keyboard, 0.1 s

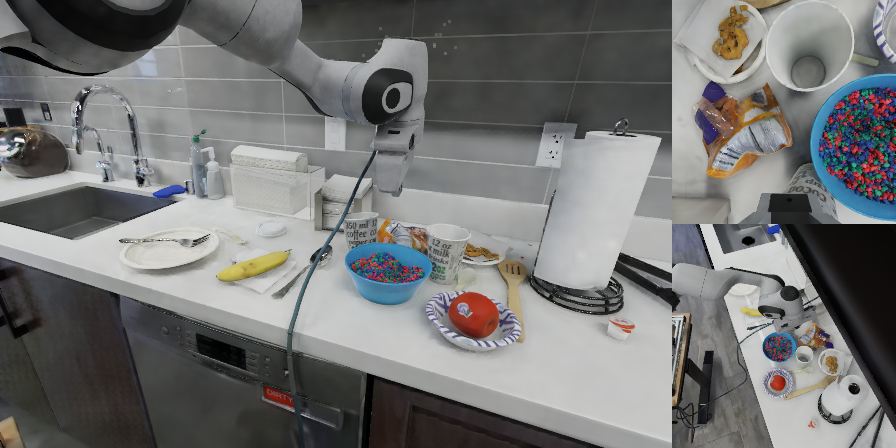R 135 209 703, 6 99 16, -35 17 -92, 0. Camera 400, 1 38 92, 100 -1 0

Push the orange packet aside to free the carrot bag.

> d3 f4 w1
